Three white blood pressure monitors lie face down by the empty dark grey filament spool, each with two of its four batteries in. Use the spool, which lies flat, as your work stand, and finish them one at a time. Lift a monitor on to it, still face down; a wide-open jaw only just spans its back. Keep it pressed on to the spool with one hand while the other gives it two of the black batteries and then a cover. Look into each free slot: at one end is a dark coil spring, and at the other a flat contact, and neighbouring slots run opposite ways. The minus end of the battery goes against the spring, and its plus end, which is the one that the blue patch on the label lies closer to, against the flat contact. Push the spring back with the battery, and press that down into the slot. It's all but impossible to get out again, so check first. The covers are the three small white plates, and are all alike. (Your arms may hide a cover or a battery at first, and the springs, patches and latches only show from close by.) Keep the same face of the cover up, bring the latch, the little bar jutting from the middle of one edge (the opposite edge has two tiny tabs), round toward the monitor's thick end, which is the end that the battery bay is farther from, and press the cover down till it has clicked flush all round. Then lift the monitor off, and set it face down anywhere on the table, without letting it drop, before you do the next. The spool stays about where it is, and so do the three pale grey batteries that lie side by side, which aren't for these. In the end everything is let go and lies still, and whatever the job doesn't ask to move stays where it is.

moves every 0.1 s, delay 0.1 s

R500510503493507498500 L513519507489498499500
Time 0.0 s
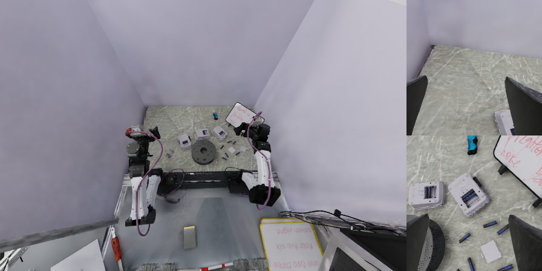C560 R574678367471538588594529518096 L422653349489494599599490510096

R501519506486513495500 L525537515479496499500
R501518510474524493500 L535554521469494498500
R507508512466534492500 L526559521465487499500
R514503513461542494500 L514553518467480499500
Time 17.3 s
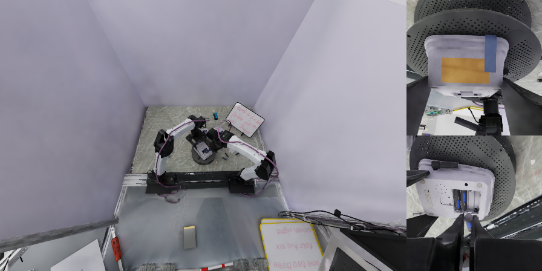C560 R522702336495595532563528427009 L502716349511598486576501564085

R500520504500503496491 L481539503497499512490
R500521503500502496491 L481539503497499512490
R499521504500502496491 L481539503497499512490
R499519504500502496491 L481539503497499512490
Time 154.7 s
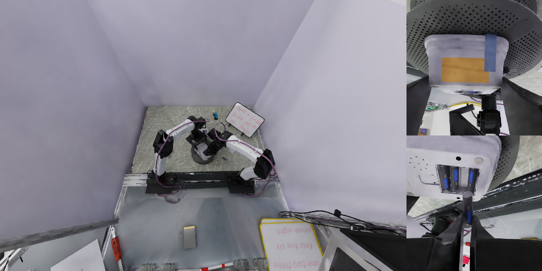C560 R515708327473596505570523433009 L503715347514598484575500566084

R495499508501506504491 L481538503498499515490
R497497506501504504491 L481538503498499516490
R498497505501502503491 L481538502498499516490
R499497504501502503491 L481538502498499516490
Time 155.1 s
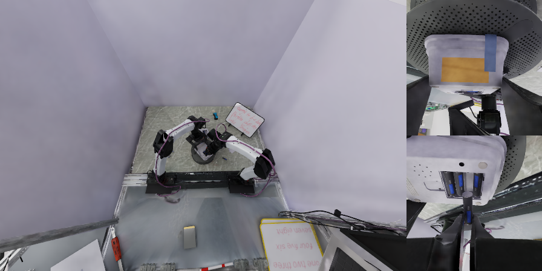C560 R513709329471596506565525428009 L503715347514598484575500566084

R500497504 L481538502498499516490
R500497503 L481538502498499516490
R500498502 L481538502498499516490
L481538503498499516490
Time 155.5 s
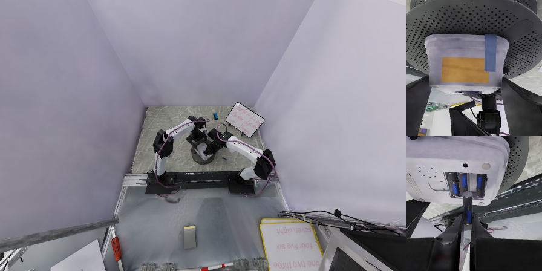C560 R513709330470595508564527428009 L503715347514598484575500566084

L481538503498499516490
L481538503498499516490
L481538503498499515490
L482538503499499515490
R498503500498500500491 L482538502498499516490
R497506501497500500491 L481538502498499516490
R497509501496500499491 L481538502498499516490
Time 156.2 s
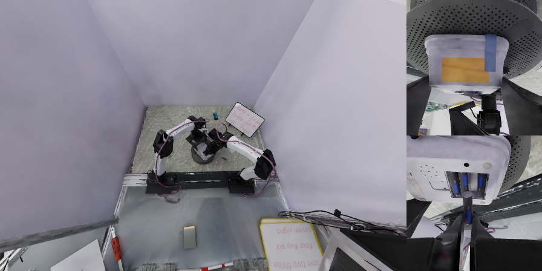C560 R513708330469595508564527428009 L503715347514598484575500566084

R498512501496500497491 L481538503498499516490
R498513500496500497491 L481538503498499516490
R499512500496500497491 L481538503498499516490
R499510501497500497491 L481538503499499515490
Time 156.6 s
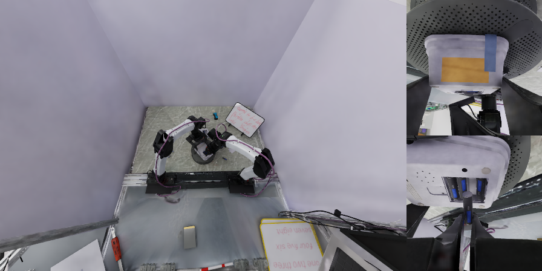C560 R513711330470595505564524427009 L503715347514598484575500566084

R500511501497500497491 L482538503499499515490
R500511501497500497491 L481538502498499516490
R500510501497500497491 L481538502498499516490
R501510501497500497491 L481538502498499516490
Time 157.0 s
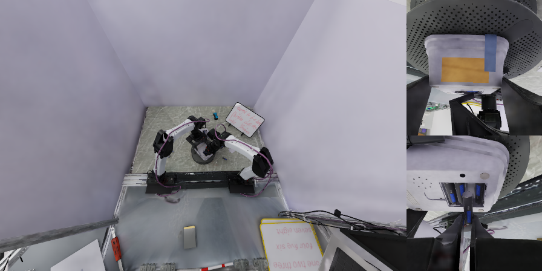C560 R513712330471596504564522426009 L503715347514598484575500566084

R501510501497500497491 L481538503498499516490
R501508501498500498491 L481538502498499516490
R500506500 L481538503498499516490
R500506500 L481538503498499516490
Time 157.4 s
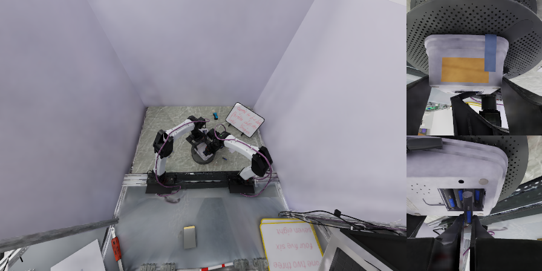C560 R513713330472596503564521426009 L503715347514598484575500566084

R500506499 L481538503498499516490
R501506499498499498491 L481538503499499515490
R501505499 L482538502499499515490
R501504499 L481538502498499516490
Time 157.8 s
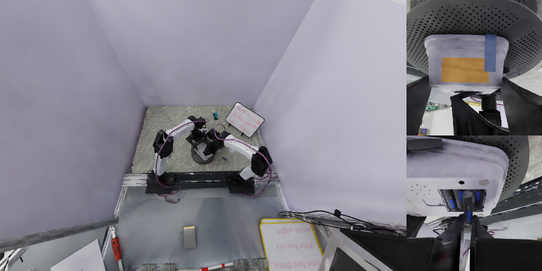C560 R513714330472596502564520426009 L503715347514598484575500566084

L481538502498499516490
L481538503498499516490
L481538503498499516490
R502500502 L481538502498499516490
R504501504 L481538503498499516490
R506501505 L477538497496500517490
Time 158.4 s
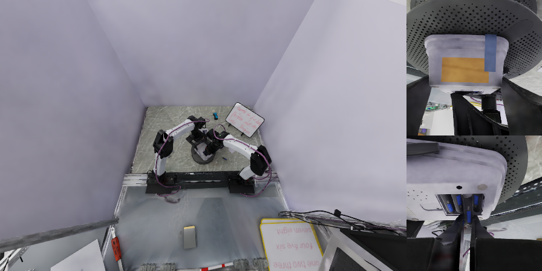C560 R513715330473596501564519425009 L503715347514598484575500566084

R506501505 L473538494495500519490
R505501504 L473538493494501519490
R505501504502500498491 L471537490493501520490
R506502506503501497491 L469537488492501521490
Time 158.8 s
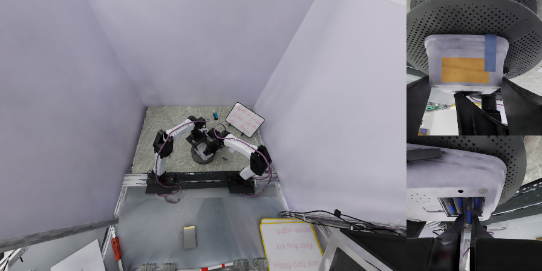C560 R514715331472596500564519425009 L503715347514598484575500566084

R507502508504502496491 L467537486491501522490
R508503508505502496491 L466537485491501522490
R510503511507503495491 L466537485491501522490
R512504513508504495491 L466537485491501522490
R513504515509504494491 L466537486491501522490
R512504514509504494491 L466537486491501522490
R512504514509504494491 L466537486491501522490
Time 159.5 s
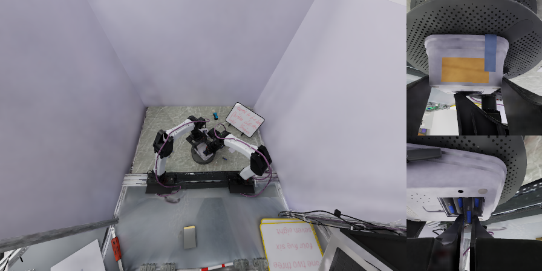C560 R514715331472596501564519426009 L503715347514598484575500566084

R512504514508504494491 L466537486491501522490
R512504514508504494491 L466537486491501522490
R512504514508504494491 L466537485491501522490
R512504514508504494491 L466537485491501522490
R511504513507504494491 L466537486491501522490
R510504513507503494491 L466537486491501522490
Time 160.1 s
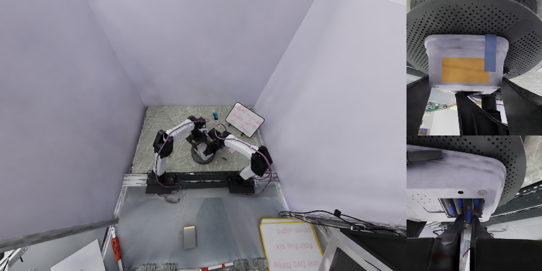C560 R514715332472596503564521426009 L503715347514598484575500567084

R510504512506503494491 L466537486491501522490
R510503513506503494491 L466536485491501522490
R513505514508505491491 L464536483490502523490
R515505516510506489491 L461536481489502524490
R516506516512506487491 L461536481489502524490
R516507516513506485491 L461536481489502524490
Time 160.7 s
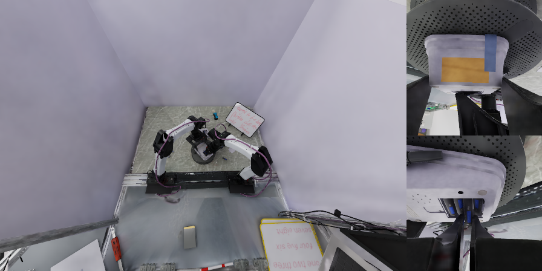C560 R514715332472596504564521426009 L503715347514598484575500567084

R518510515514507483491 L461536481489502524490
R520512514514507481491 L462536481489502524490
R522514513514508480491 L461536481489502524490
R524517512514508479491 L462536481489502524490
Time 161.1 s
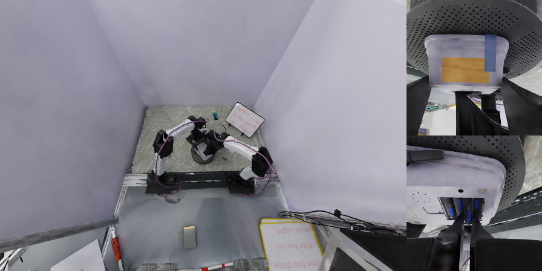C560 R514715332478597510564522426009 L503715347514598484575500567084

R525517511512508480491 L461536481489502524490
R526517511509507482491 L461536481489502524490
R517513507506505487491 L466537487491501522490
R509510503503503492491 L472537493494501519490
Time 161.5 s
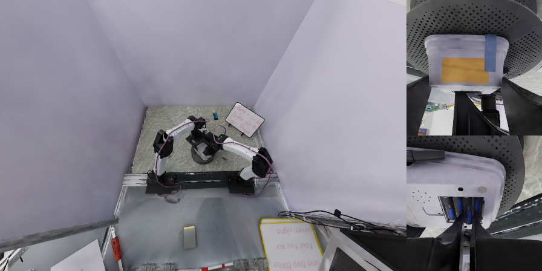C560 R514716332483597517563524426009 L503715347514598484574500567084

R501506500502501496491 L477538498497500517490
R495504497500499499491 L481538502498500515490
R494503496500499500491 L482538504499499515490
R494503496499499500514 L482538504499499515490
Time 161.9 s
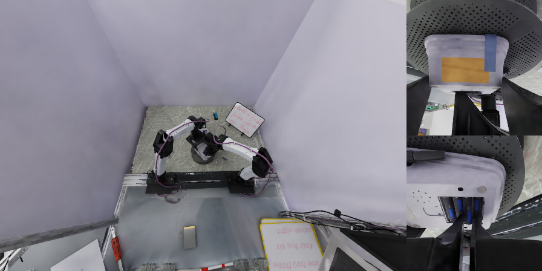C560 R514716332484597518563524426009 L503715347514598484574500567084

R494503497500499500509 L482538503499499515490
R495503498500500500508 L481538502498499516490
R497504494 L481538502498499516490
R497504494 L481538502498499516490
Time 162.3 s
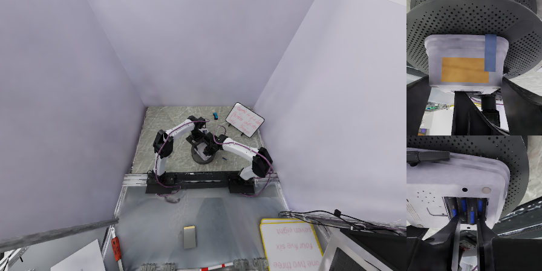C560 R514716333483597520563526426018 L503715347514598484574500567084

R497504494 L481538502498499516490
R498499494 L481538503498499516490
R499494494 L481538503498499516490
R500491493497499500500 L481538503498499516490
R500490493497498500500 L481538503498499515490
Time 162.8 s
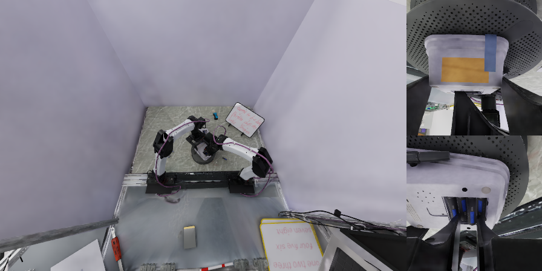C560 R513716333484597520562526426018 L503715347514598484574500567084

R500487495498499501500 L481538503499500515490
R499484497 L482538502498500515490
R499484497500499502500 L481538502498499516490
R499486497 L481538502498499516490
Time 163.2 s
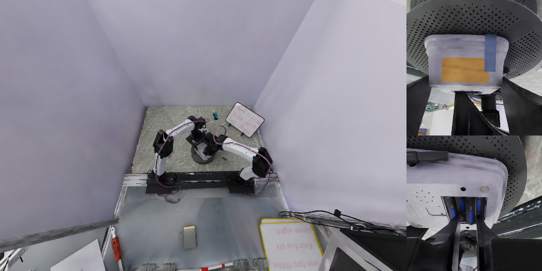C560 R514716332485597519562524426018 L503715347514598484574500567084

R498488498500498502500 L481538502498499516490
R498490498 L481538502498499516490
R498493497498498501500 L481538502498499516490
R497493497498498501500 L481538502498499516490
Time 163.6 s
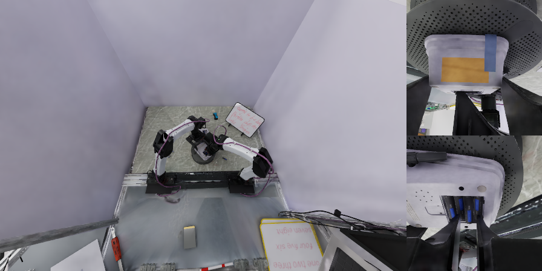C560 R515715332486597520563524426018 L503715347514598484574500567084

R497492497498498502500 L481538503498499516490
R497492497498498502500 L481538503498499515490
R497492497498498502500 L481538503498499516490
R497492497498498502500 L481538502498500516490
R497492498498498502500 L481538502498499516490
R497493498498498502500 L481538503498499516490
R498496498 L481538503498499515490
R499499497 L481538503499499515490
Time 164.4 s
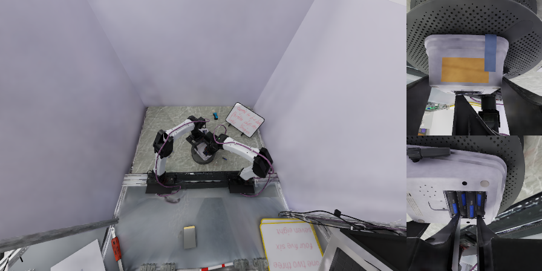C560 R514713332485597519563524426018 L503715347514598484574500567084

R499500498 L482538502498499516490
L481538502498499516490
L481538502498499516490
L481538503498499516490
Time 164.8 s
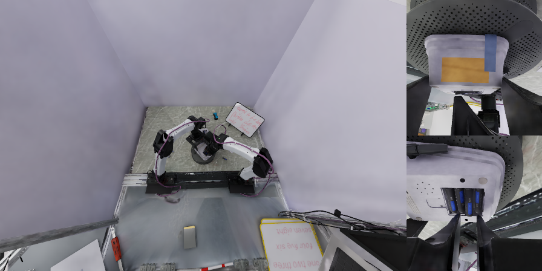C560 R514713331484597517564523426018 L503715347514598484574500567084

L481538503498499515490
R500501501501501500489 L481538502498499515490
R500501501501501500489 L481538502498499516490
R500501501501501500493 L481538502498499516490
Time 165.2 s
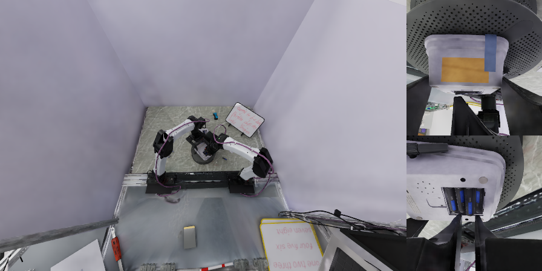C560 R514713331484597517564524427005 L503715347514598484574500567084

L481538502498499516490
L481538502498499516490
L481538502498499516490
R501502501500500499500 L481538502498500516490
R502503501 L481538503498500515490
R501505501500500498500 L481538503498499516490
R502507501 L481538503498499516490
R502508501499500497500 L481538502498499516490
R502509500499500497500 L481538502498499515490
R502510500498500496500 L482538502498499515490
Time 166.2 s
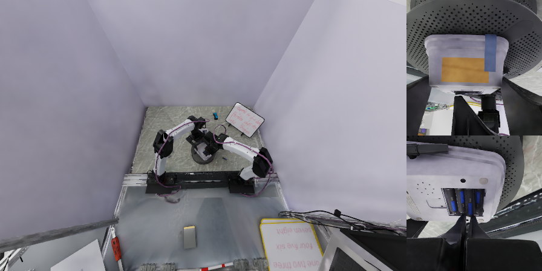C560 R514714331484597517564523426005 L503715347514598484574500567084

R502509500498500497500 L481538502498499516490
R502508500499500497500 L481538502498499516490
R502506500 L481538502498499516490
R502506500 L481538502498499516490
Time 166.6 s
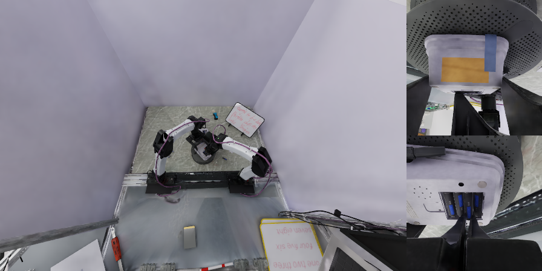C560 R514715331486598516564522426005 L503715347514598484574500567084

R502506500 L481538502498499516490
R502506500 L481538502498499516490
R502506500 L481538503498499515490
R502506500 L481538503498499516490
R502506500 L481538503498499516490
R511510503504502488500 L481538502498499516490
R520514506509505479500 L481538502498499515490
R526516508512506474500 L481538502498500515490
R531518510514507472500 L481538502498500516490
R530517509510507478500 L481538502498499516490
R530520509506506481500 L481538502498499516490
